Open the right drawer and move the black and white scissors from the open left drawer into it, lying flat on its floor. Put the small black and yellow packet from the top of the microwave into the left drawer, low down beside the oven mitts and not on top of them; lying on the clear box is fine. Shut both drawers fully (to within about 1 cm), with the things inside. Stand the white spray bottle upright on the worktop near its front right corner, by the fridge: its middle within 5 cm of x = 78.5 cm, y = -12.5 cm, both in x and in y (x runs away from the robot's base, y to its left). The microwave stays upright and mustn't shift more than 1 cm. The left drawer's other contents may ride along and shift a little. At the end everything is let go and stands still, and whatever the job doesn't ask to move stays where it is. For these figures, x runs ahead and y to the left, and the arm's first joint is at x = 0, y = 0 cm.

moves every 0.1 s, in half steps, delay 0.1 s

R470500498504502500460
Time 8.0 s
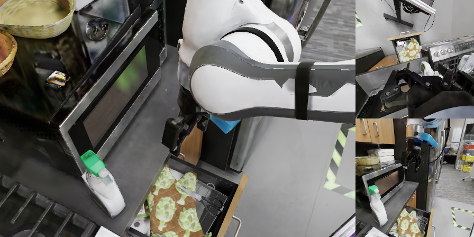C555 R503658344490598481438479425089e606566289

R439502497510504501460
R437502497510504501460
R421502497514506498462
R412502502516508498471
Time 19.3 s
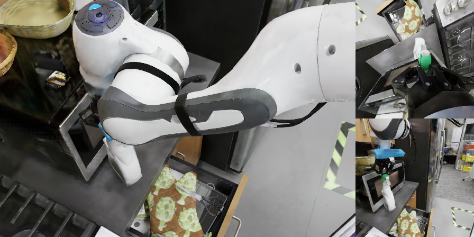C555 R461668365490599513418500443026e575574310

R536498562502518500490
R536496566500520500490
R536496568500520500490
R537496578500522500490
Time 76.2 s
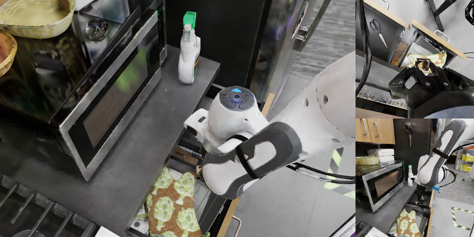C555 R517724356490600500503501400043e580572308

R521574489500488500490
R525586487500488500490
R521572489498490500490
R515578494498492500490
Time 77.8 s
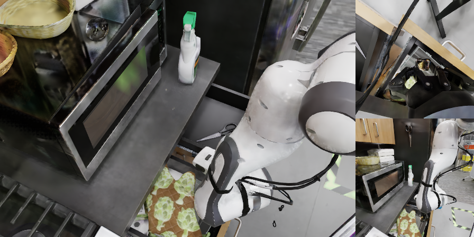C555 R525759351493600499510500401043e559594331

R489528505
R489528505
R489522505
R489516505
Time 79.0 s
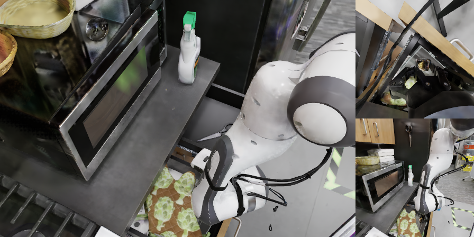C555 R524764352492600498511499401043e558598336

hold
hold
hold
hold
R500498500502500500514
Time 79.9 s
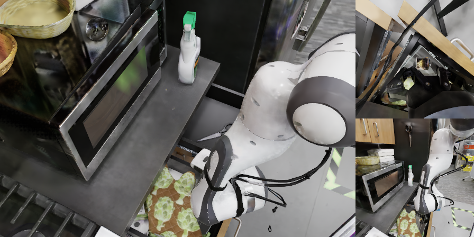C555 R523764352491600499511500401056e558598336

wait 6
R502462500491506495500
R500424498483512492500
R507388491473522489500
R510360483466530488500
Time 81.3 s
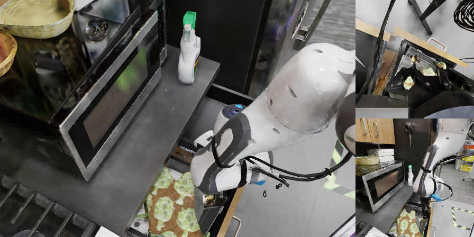C555 R527746348495598480493479402056e567582322

R567492440475534497500
R563500440477534497500
R563504438478532499500
R563502436476532501500
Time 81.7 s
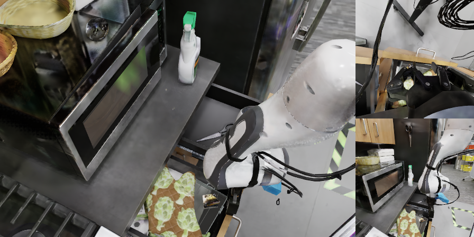C555 R537745340493595471476470408056e572579321

R555500441478530503500
R555510441476532505500
R553518441476534505500
R541518453479528507500
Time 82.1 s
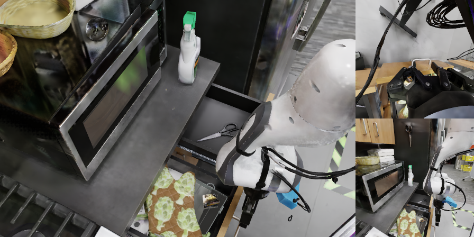C555 R547747331488592463461462416056e573580323

R532540460478528505500
R524560467476530505500
R513582474476530505500
R502600486476530505500
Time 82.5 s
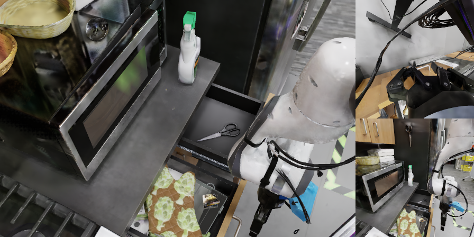C555 R554752325481589458449455427056e573583329

R489612495478528505500
R482618502478528505500
R463604510483526506500
R448588520487526508500
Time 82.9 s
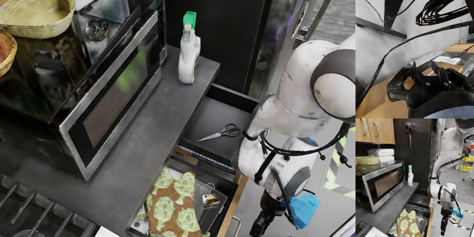C555 R555764323475585453440448439056e569595343

R431562530491524509500
R418538536495524511500
R406522541495528511500
R398512544495532513500
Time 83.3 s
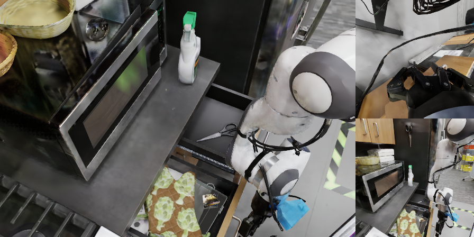C555 R548773326468583453435445447056e567605350

R395508549495534513500
R376506559498538514500
R363504567498542516500
R363502569498542516500
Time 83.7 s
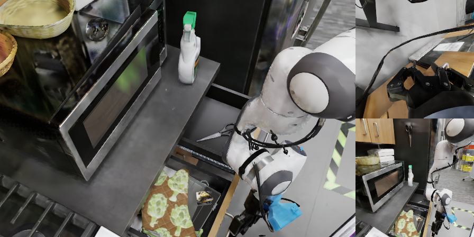C555 R541774328462582458430444455056e567607351

R357502571496542519500
R354502574496544521500
R362500573496542519500
R358500575496542521500
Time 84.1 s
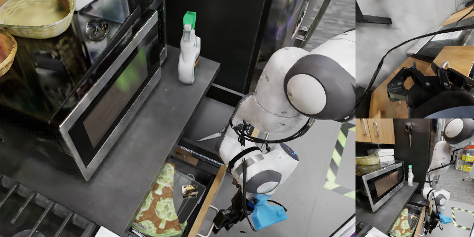C555 R529775333453581465426442466056e565609352

R356498577496544521500
R362498575498542520500
R358498577498542520500
R356496579500540520500
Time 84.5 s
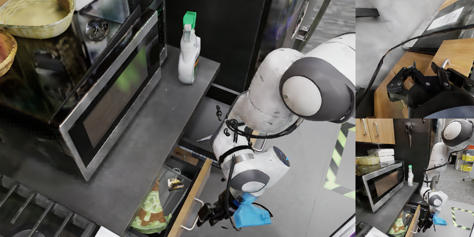C555 R516776338444579473424439479056e564612353

R362496577500536520500
R358494579502538520500
R357492581503538522500
R362490579503536522500
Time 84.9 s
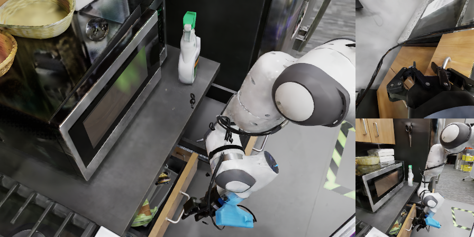C555 R504776343438577483423437492056e561615352

R366490576503534522500
R374490573502532520500
R383490570504528520500
R397490565504522518500
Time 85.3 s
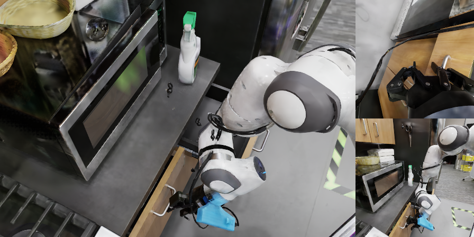C555 R493777348434575492425434503056e557618351

R409490561504516516500
R418490556504510514500
R426490553504508514500
R431490550503508512500
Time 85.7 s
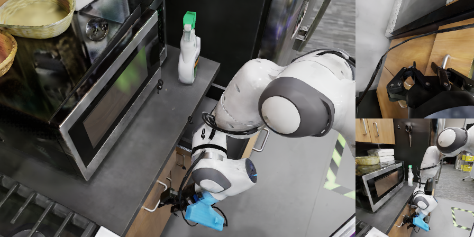C555 R486777351432573496427432506056e555620350

R435490548501508510500
R437490548501508510500
R439490545501508508500
R443490545499508508500
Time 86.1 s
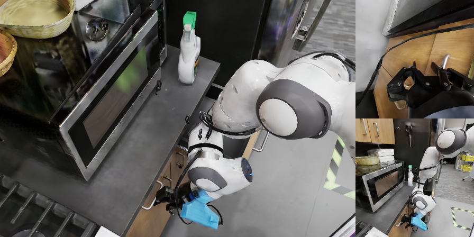C555 R482777353430572497428431506056e555621350

R448490540499508508500
R454490538499508508500
R458490537499508506500
R460490535499508506500
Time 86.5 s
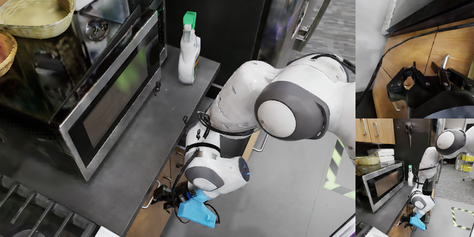C555 R480777354430571497429430506056e554622350

R462490535499506506500
R462490535499506506500
R462490535499506506500
R462490535499506506500
R462490535499506506500
R462490535499506506500
R462490535499506506500
R462490535499506506500
R462490535499506506500
R462490535499506508500
R500500500500500500500
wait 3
R501500506
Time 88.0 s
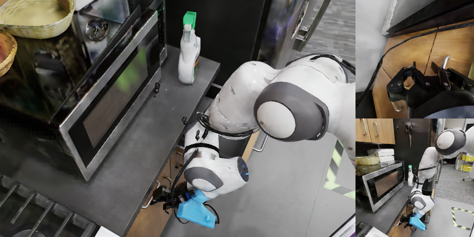C555 R480777353431572497428431505056e554622350

R501498508e502500504
R499498508e504500504
R499496506
R499496506
R526494495
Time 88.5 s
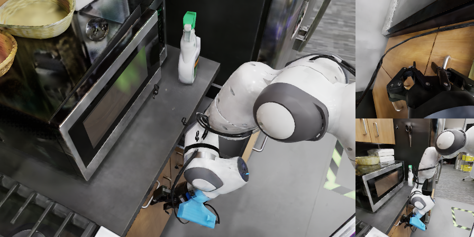C555 R480777354431572497428431505056e553622349

R554490482
R566488476
R582484476
R590482481504498500500
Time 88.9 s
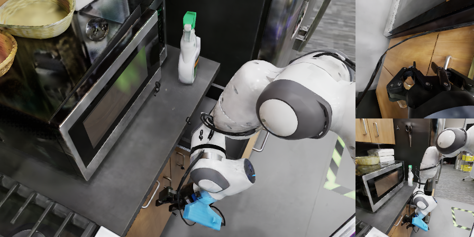C555 R486777352431572497428432507056e555620350

R597480485506498499500e531458504
R577482487506498499500
R577482491506496499500
R580482495508496499500
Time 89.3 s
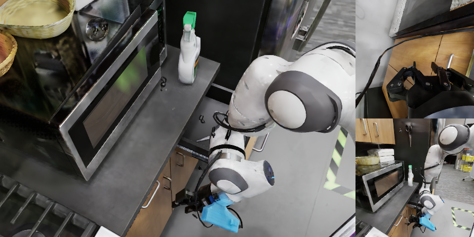C555 R499776351432574498426433508056e559616351

R591484499508496499500
R574486499506496501500
R579486501506496501500
R580488499506494499500
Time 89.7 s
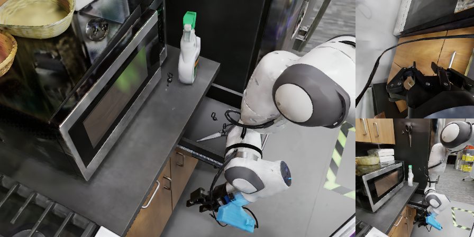C555 R511775352434575500425434508056e562612352

R591488499506492499500
R572488498506492499500
R574486497506492501500e527480507
R578486497506492501500
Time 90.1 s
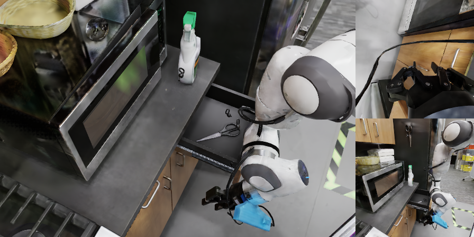C555 R524775353436577502424436507056e566610353

R588488496506492499500
R570488496504492500500
R572488499504494502500
R575488503506494501500
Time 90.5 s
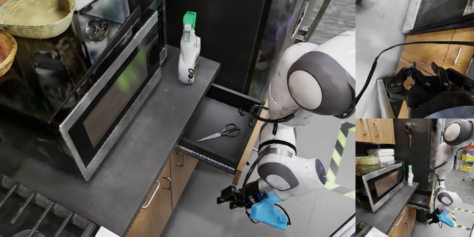C555 R536775354437578503422437506056e570608354

R586490508506494499500
R571490506506494501500
R568492514506496501500
R569492522506496501500
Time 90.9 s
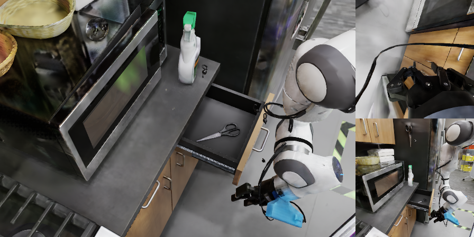C555 R548774356439579505421439506056e574607356

R576494531506498501500
R561494525506498501500
R558496533506500501500e532502514
R557498542506500503500
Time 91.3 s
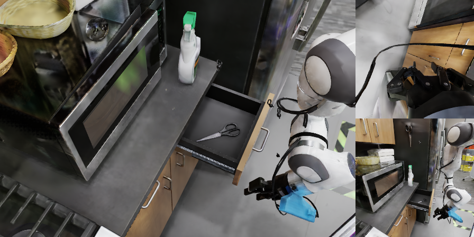C555 R558774362440580508421439507056e579607358

R560502551506500501500
R549502543
R548506551502502502500
R547508557502504504500
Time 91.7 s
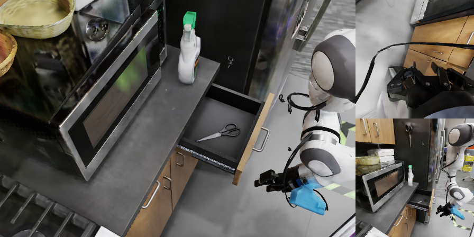C555 R567773369441580512420440507056e583607359

R550512567502506504500
R538514550
R536518552500504502500
R535520556498504502500
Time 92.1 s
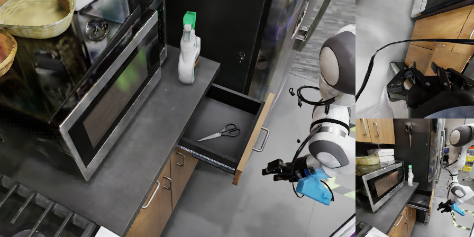C555 R575772379441579517421439509056e587607360

R525522545
R523522558498502502500
R520522566498502502500
R513522579500502502500
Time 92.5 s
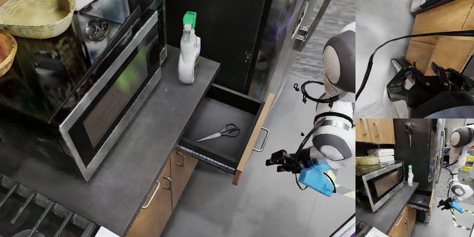C555 R579772388442579521422439511056e589608362

R510522585500502500500
R489524574498502500500
R471526560498500500500
R447528545
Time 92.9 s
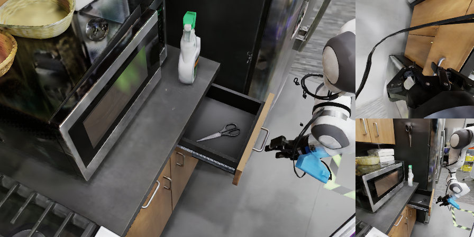C555 R579772401442577525423438513056e589610363

R418526542498496504500
R420520538498496504500
R401514546503496508500
R388508554505498509500
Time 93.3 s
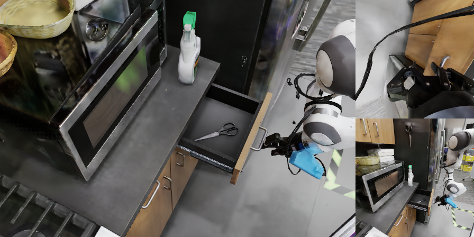C555 R575775404443578524422439514056e587612364

R384504556505498511500
R374502561505498511500
R367500564505498511500e458528499
R373498563505498511500
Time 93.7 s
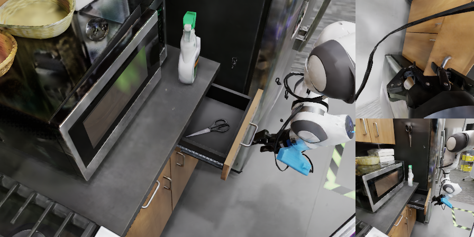C555 R566776409441577525423437513056e584615364

R369498564506498513500
R365496566506498513500
R371496564506498513500
R369496566508498513500
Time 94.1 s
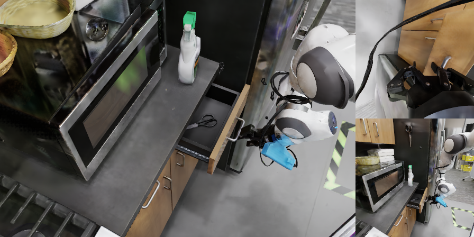C555 R554776415439575526425435512056e579617363

R367496566508500513500
R373496563508500513500
R369496566506500513500
R365494568506500513500
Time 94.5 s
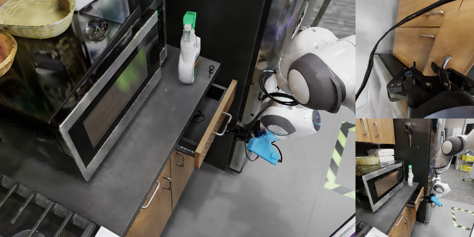C555 R542776420437573528427433510056e575621363

R371494566505500511500
R375494565507500511500
R380492560507500511500
R390492555507500511500
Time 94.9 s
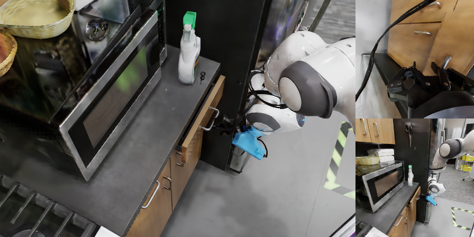C555 R531777426436571529428431509056e572625363

R403492550505500511500
R413492545503500510500
R422492539503500508500
R430492536503500508500
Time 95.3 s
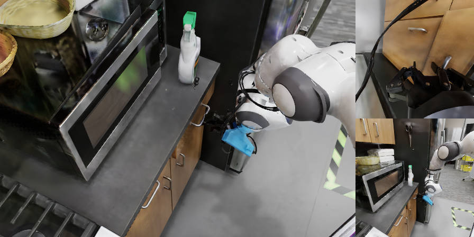C555 R523777430434569530429430508056e569628362

R436492534503500508500
R437492532503500506500
R439492531503500506500
R441492531503500506500
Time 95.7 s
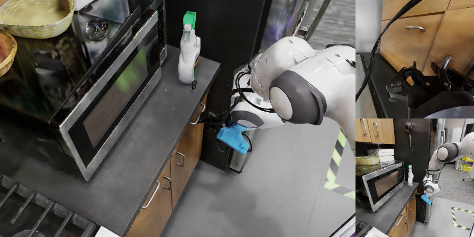C555 R519777432434569530430429508056e568629362

R443490529503500506500
R449490526503500506500
R454490524503500506500
R456490523503498506500
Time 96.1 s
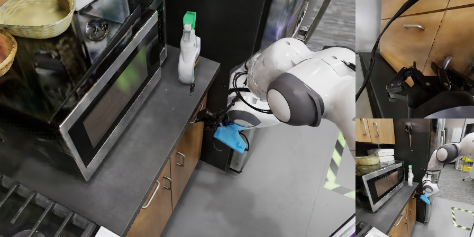C555 R517777433434569530430429508056e567630362

R456488523503498508500
R456488521503498508500
R456488521503498508500
R456488521503498508500
R456488521503498508500
R456488521503498508500
R456488521503498508500
R456488521503498508500
R456488521503498508500
R456488521503498508500
R500500500500500500500
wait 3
R525490487
R549480474
R553480472
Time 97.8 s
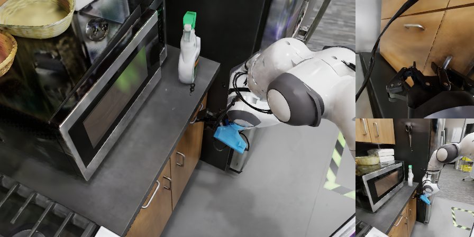C555 R518777433435569530429430509056e568630362

R570454460
R582432448
R588404441
R587382439502494502500
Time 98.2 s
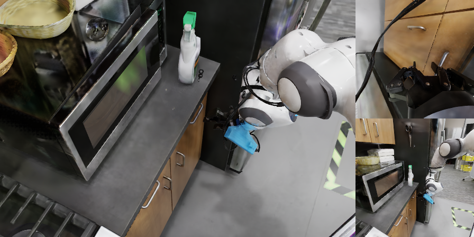C555 R528772430436570531430430511056e572622362

R560406447502492502500
R533436456502492502500
R512470464502492500500
R500494470502490500500
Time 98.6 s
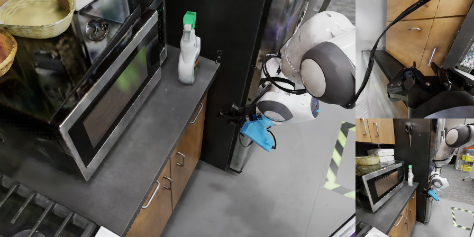C555 R537759427436569533430429512056e577609358

R499506476502490500500
R498508480502490500500
R498506486500492500500
R499504494
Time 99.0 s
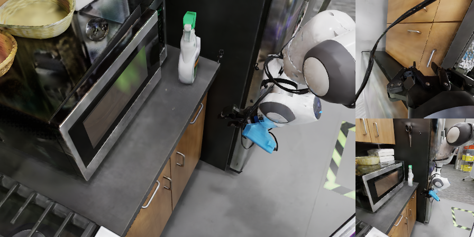C555 R537758424435569531430429509056e578607358

hold
R502502504
R502502504
R502502504
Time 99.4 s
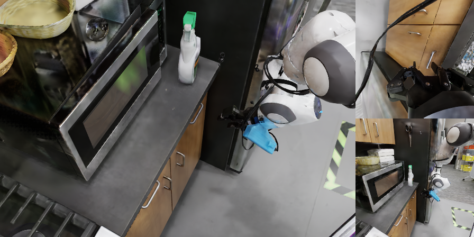C555 R537758423434569530430429508056e578607358

R502502504
R502502504
R500502504
hold
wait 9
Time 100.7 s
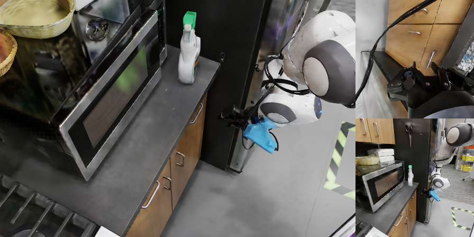C555 R537759423434569530430429508056e578608358

hold
hold
hold
hold
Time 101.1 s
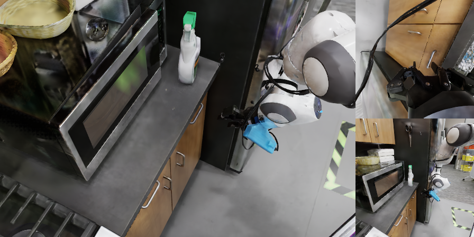C555 R537759423434569530430429508056e578608358

done
